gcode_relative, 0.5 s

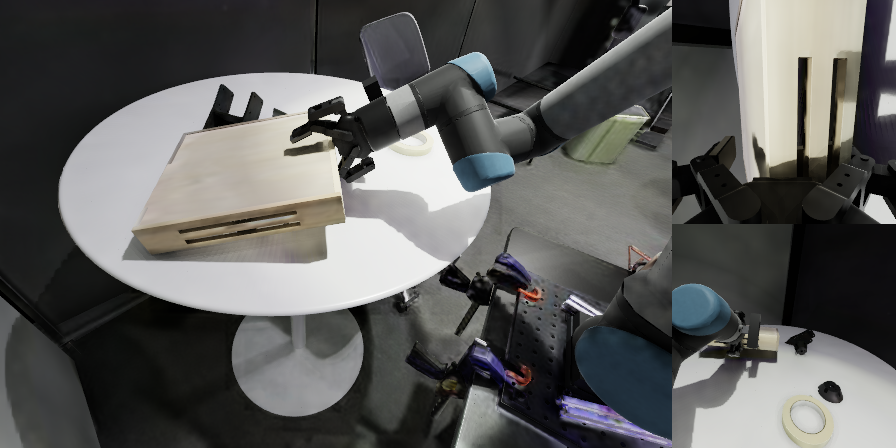R 581 28 85, 72 48 -51, -42 -28 -86, 85. Camera 322 431 388, 32 -65 -69, -87 -49 7

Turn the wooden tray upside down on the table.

G91 G1 X-22.2 Y-15.3 Z-9.3 A-4.8 B6.9 C-0.2 S85.0
